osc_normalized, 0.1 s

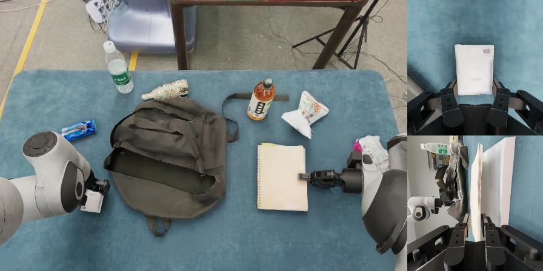R 442 -353 45, 15 94 -29, -5 -29 -96, 20. L 415 308 24, -10 1 -99, 11 99 0, 51. Camera 243 -37 876, 39 0 -92, -1 -100 0

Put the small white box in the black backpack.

[0.000, 0.000, 0.000, 0.000, 0.000, 0.000, 0.54, 0.000, 0.000, 0.000, 0.000, 0.000, 0.000, 0.73]
